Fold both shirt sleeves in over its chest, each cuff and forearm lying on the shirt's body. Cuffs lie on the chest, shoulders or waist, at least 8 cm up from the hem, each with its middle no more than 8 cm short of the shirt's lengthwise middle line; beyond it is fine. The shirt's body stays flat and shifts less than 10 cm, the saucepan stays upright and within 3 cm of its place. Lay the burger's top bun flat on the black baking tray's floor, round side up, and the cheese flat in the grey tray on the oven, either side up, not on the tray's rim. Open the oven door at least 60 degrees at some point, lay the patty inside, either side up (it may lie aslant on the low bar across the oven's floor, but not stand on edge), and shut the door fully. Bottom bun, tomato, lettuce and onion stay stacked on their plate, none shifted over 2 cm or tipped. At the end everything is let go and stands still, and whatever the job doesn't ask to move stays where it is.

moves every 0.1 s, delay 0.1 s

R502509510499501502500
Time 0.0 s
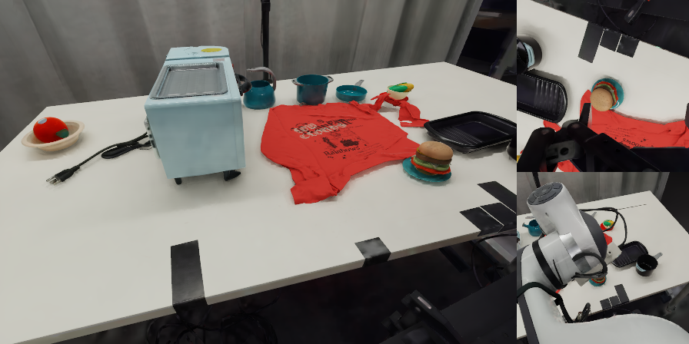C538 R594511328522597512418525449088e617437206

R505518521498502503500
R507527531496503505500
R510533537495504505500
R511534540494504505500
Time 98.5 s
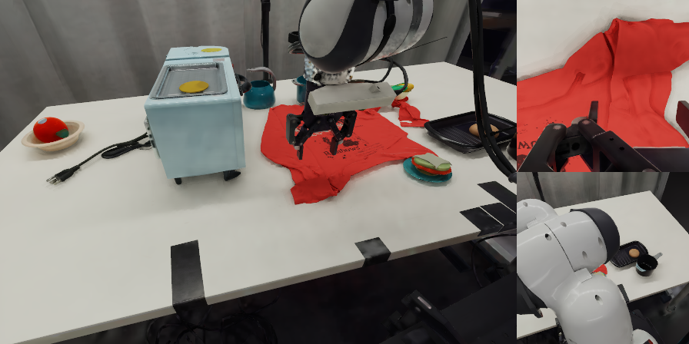C538 R533580364500600499402500482075e580437291

R501501498
hold
hold
hold
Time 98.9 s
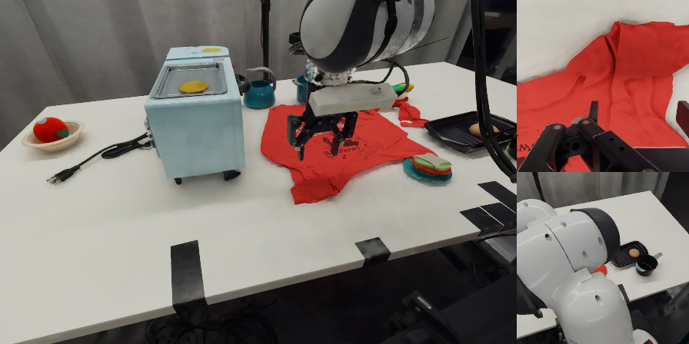C538 R534581363500600499402500482075e580437290

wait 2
R498510502501501500500
R497519503501502500500
R497519503
R496525504
R495527506501502500500
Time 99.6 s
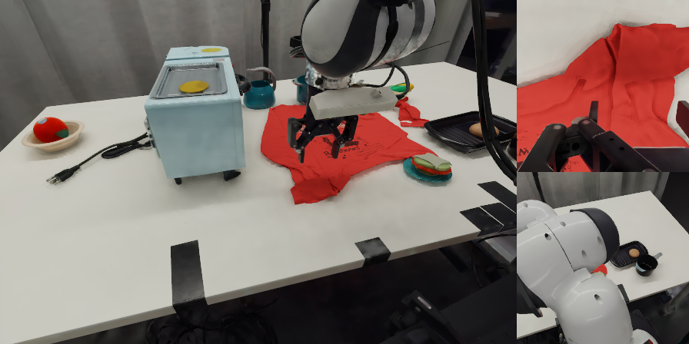C538 R534582363500600499402500482075e580437291

R494526506
R494525507
R494523507
R494520508
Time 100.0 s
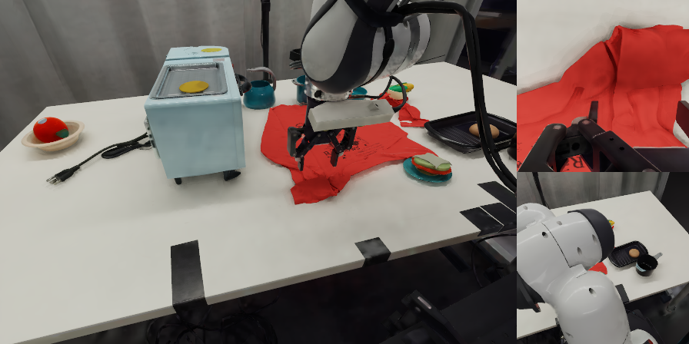C538 R534588362500600499401500483075e578439294

R494517508
R494516509
R494517509
R494518509
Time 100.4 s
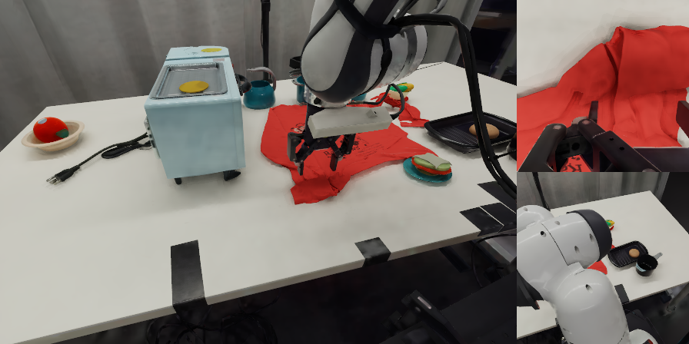C538 R534590362500600499401500483075e577441295

R494516508
R494514508
R493511508
R493510508501502500460
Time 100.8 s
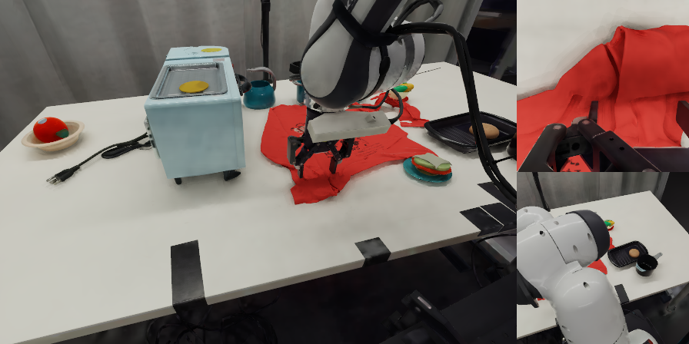C538 R534592362500600499401500483075e577442296

R494509508501502500460
R494509508501501500460
R495509507501501500460
R497507505500500500460
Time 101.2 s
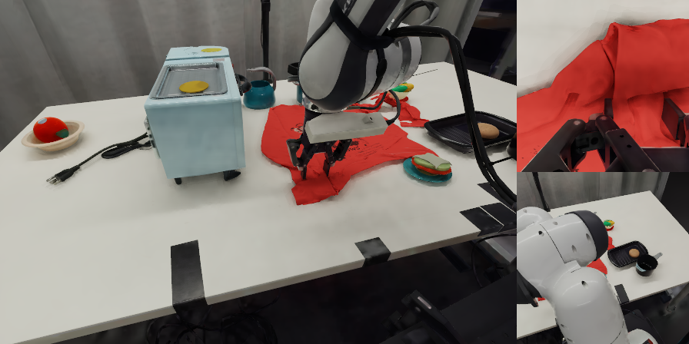C538 R533593363500600500401500484051e576443297

R497507504500501500460
R498507504500500500460
R498506503
R498506503
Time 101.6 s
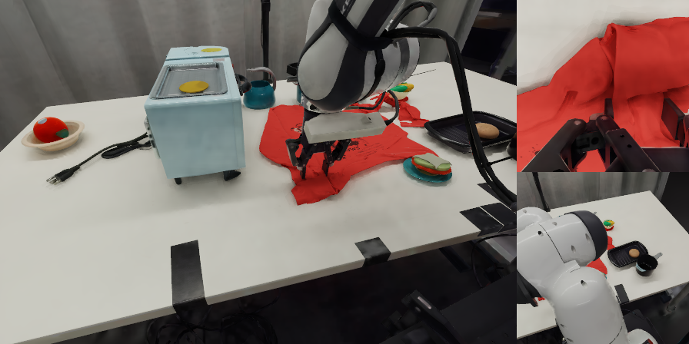C538 R533593364500600500401500484051e576443297

R498506503
R498506503
R498506503
R498506503
R498506503
R499506503
R499506503
R499506502
R499506502
R499506502
R500495505500497500490
R500484507500494500490
R507471513500488500490
R514459517499482499490
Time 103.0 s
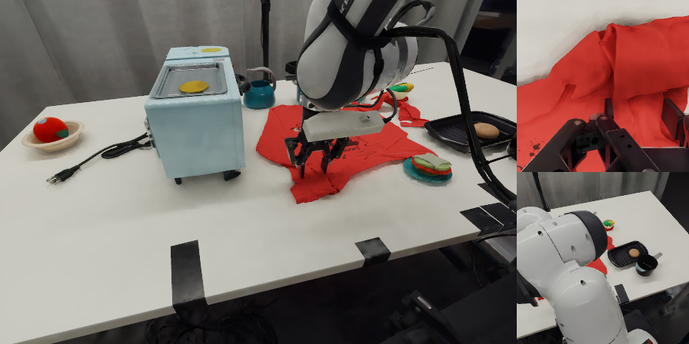C538 R532592365500600501402500482051e576443297

R526461523498477499490
R534467526498473500490
R539478527498472500490
R540487527497471500490
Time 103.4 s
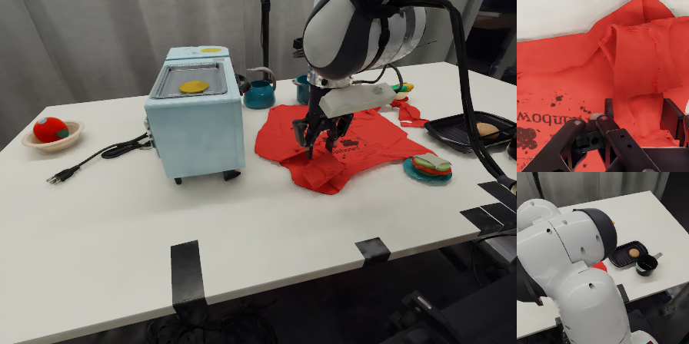C538 R538584374500600502407501463050e580440296

R529492517497478500490
R526494518497478500490
R525496521497476500490
R521497518497479500490
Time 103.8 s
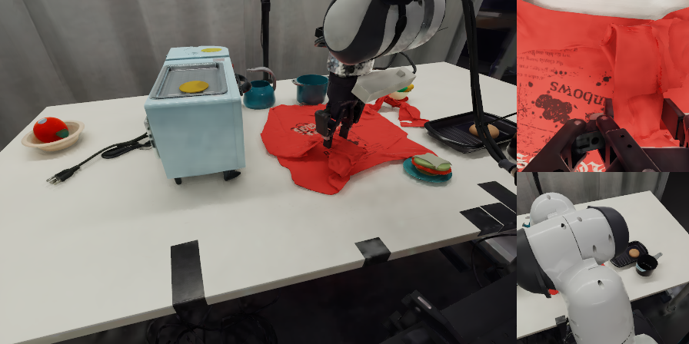C538 R549581381501600502418502443050e585440298

R524499524498478501490
R526500528498476501490
R520501522497480501490
R518501522497478501490
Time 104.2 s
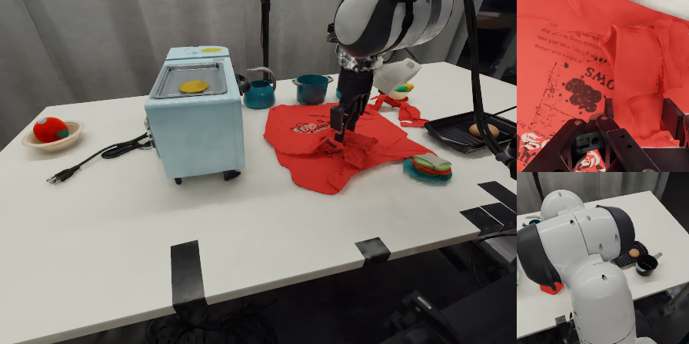C538 R557581388501600502430502428050e589442302

R515502522497475501490
R514503524497472501490
R515504527498471501490
R515505529498471501490
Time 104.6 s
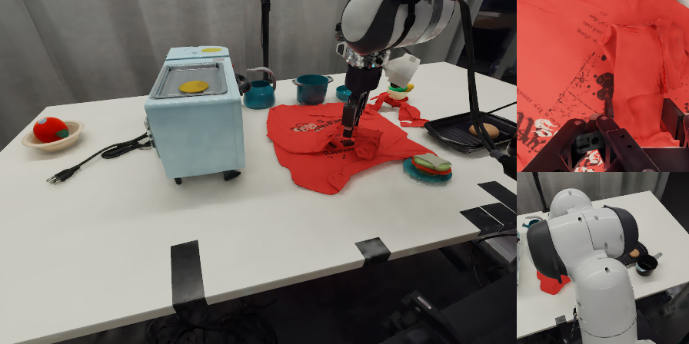C538 R563582395501600502448502415050e592445306

R514507531498471501490
R511509530497474501490
R508510530497476501490
R505512530497479502490
